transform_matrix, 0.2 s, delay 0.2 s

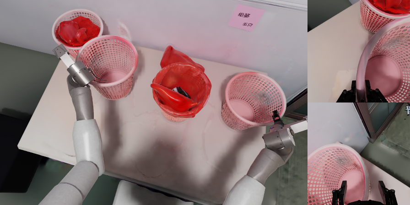R 595 -463 324, 63 -35 -69, -72 -60 -35, 65. L 572 466 356, 40 37 -84, 80 -59 12, 18. Camera 153 9 1256, 38 10 -92, 25 -97 0
right matrix: 0.291 -0.718 0.632 0.595 -0.721 -0.599 -0.348 -0.463 0.629 -0.354 -0.692 0.324; gripper: 0.065
left matrix: 0.451 0.799 0.399 0.572 0.715 -0.591 0.375 0.466 0.535 0.117 -0.837 0.356; gripper: 0.018

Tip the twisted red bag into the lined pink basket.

right matrix: 0.292 -0.718 0.632 0.595 -0.720 -0.600 -0.349 -0.464 0.629 -0.353 -0.692 0.324
left matrix: 0.450 0.798 0.401 0.571 0.715 -0.591 0.374 0.465 0.536 0.118 -0.836 0.339; gripper: 0.000
